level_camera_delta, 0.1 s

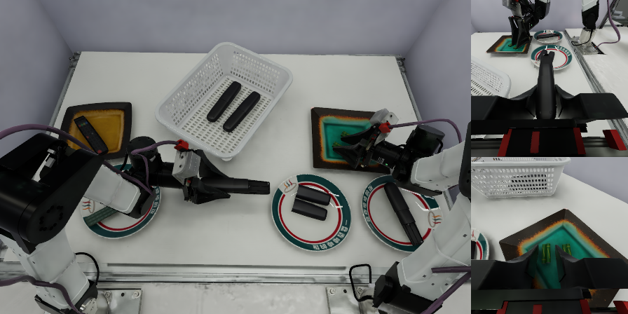R 301 673 403, -75 22 62, 64 0 77, 36. L -19 616 252, 100 5 -7, -7 -1 -100, 35. Camera 707, 1 88 47, 100 -1 0

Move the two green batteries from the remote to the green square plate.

R494474496500498500499 L500500500500500500465
